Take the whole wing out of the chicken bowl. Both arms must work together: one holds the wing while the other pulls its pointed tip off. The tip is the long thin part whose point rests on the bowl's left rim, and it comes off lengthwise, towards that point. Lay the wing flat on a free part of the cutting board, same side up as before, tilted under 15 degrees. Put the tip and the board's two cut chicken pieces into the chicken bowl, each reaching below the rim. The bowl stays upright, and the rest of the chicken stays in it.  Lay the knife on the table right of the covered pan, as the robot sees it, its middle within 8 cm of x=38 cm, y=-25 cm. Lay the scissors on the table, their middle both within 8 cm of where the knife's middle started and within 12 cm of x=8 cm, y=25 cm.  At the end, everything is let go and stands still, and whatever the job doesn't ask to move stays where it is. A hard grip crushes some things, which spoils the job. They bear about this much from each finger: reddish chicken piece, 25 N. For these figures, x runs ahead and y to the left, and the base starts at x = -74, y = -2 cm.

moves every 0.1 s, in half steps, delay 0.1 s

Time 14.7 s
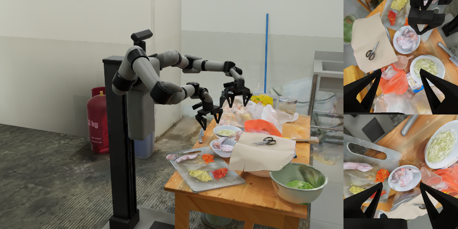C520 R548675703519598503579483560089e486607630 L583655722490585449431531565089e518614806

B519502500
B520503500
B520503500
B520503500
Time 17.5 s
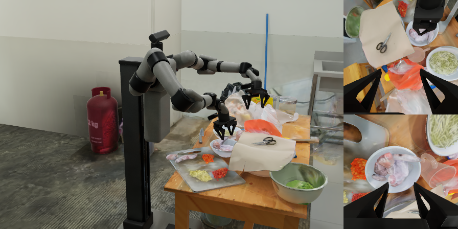C520 R567688696519598503580483558060e507613625 L604655715490585449431531565089e539614799

R504516505
R504518505
R501520504
R501518504
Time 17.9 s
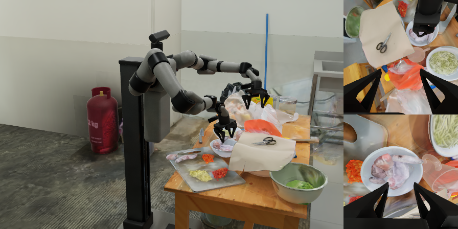C520 R568691696519598503580483558060e507615626 L604655715490585449431531565089e539614799

R501516504
R500518504
R500516504
R500510504
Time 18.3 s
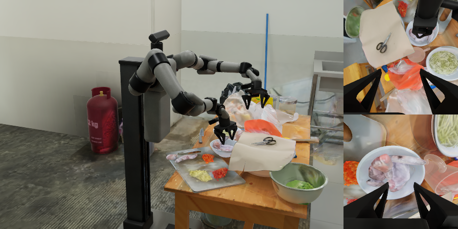C520 R569694696519598503580483557060e507617626 L604655715490585449431531565089e539614799

R498504505
R498502505
R498502505
R500502504
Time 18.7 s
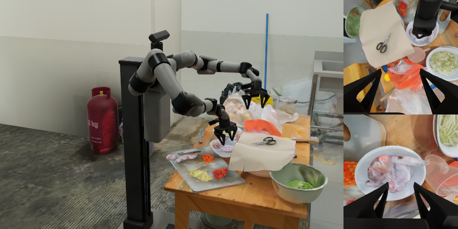C520 R569695696519598503580483557060e507617626 L604655715490585449431531565089e539614799

hold
hold
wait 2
R503506501500498500500
R504510500500496500500
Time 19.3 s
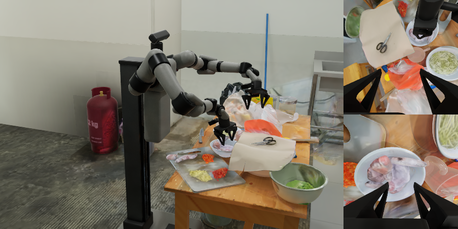C520 R569695696519598503580482558060e508618627 L604655715490585449431531565089e539614799

R505514502
R505512502500496500500
R506512504
R507512502500496500500
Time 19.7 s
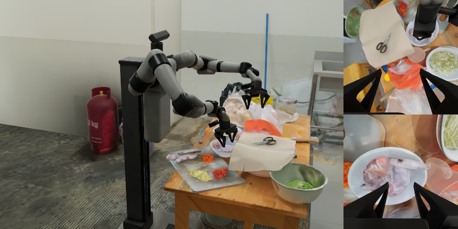C520 R569698697519598504578483560060e508619627 L604655715490585449431531565089e539614799

R507512502
R507510502
R507510502
R507512502
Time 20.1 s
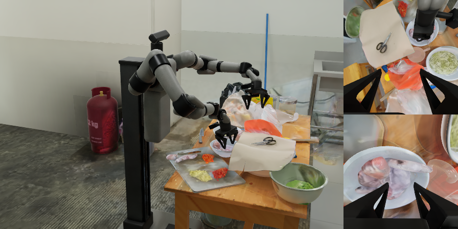C520 R570701697519598504577483562060e509620628 L604655715490585449431531565089e539614799

R504514500
R504514500
R506516498
R506516498
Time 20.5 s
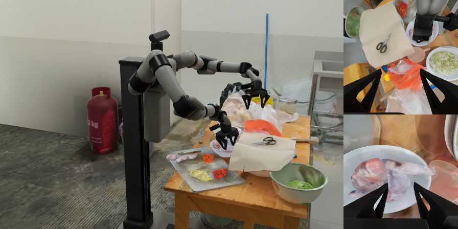C520 R571703697519598504577483562060e509622629 L604655715490585449431531565089e539614799

R506512498
R504506499
R501504497
R501502497
